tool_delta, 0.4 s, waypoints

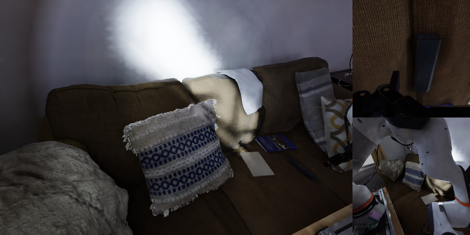R 850 730 708, -30 93 20, -91 -22 -34, 87. Camera 994, 4 56 83, 100 -7 0

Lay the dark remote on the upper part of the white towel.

R501504616501499504494
